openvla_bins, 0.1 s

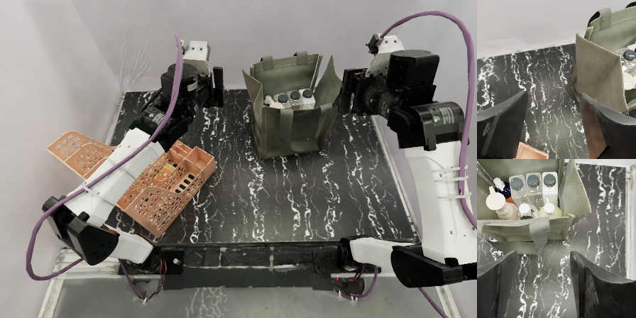R 280 -151 624, -8 -51 86, 99 -9 4, 59. L -75 -202 692, 25 -69 68, 97 16 -19, 57. Camera 846, -2 -51 -86

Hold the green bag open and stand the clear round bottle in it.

128 128 128 128 128 128 169 128 127 128 129 128 128 162
